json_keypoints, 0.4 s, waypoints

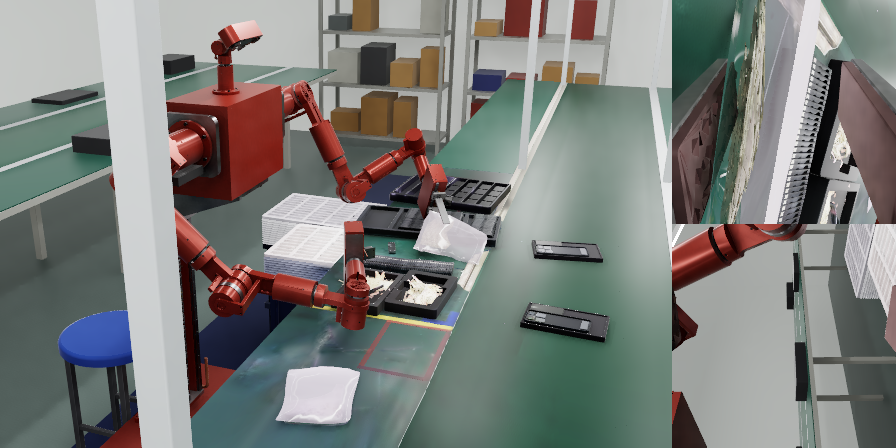R 322 14 149, -37 93 0, 0 0 -100, 71. L 485 381 80, 47 -73 -50, 27 -42 87, 33. Camera 896 -1679 841, -32 88 -34, 94 34 0
{"right": {"points": [366.8, -97.2, 149.5, 322.2, 14.4, 194.7, 322.2, 14.1, 103.8]}, "left": {"points": [428.9, 468.5, 139.7, 492.0, 369.4, 103.5, 477.7, 391.7, 57.1]}}

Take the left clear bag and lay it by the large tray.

{"right": {"points": [366.4, -97.3, 150.2, 321.4, 14.0, 196.1, 322.4, 14.3, 104.0]}, "left": {"points": [433.3, 460.8, 137.5, 501.2, 354.4, 109.7, 472.5, 399.9, 30.4]}}
